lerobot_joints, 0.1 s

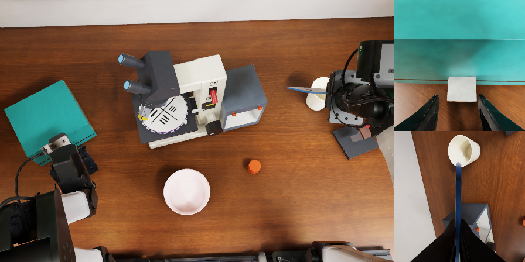R joints -2 80 80 -59 1 93, 348 -268 262, 54 -3 -84, -84 9 -54, 4. L joints 16 92 16 34 -14 -10, 301 369 24, 64 41 -65, 53 -85 -1, 43. Camera 24 44 888, 37 -3 -93, -4 -100 1
{"right_j1.pos": -2.3, "right_j2.pos": 79.7, "right_j3.pos": 80.3, "right_j4.pos": -58.7, "right_j5.pos": 0.9, "right_j6.pos": 93.1, "right_grip.pos": 4, "left_j1.pos": 15.7, "left_j2.pos": 91.7, "left_j3.pos": 15.7, "left_j4.pos": 34.2, "left_j5.pos": -14.4, "left_j6.pos": -9.8, "left_grip.pos": 47}

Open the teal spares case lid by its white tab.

{"right_j1.pos": -2.3, "right_j2.pos": 79.7, "right_j3.pos": 80.3, "right_j4.pos": -58.7, "right_j5.pos": 0.9, "right_j6.pos": 93.1, "right_grip.pos": 0, "left_j1.pos": 16.5, "left_j2.pos": 92.6, "left_j3.pos": 17.6, "left_j4.pos": 34.9, "left_j5.pos": -12.8, "left_j6.pos": -8.7, "left_grip.pos": 47}
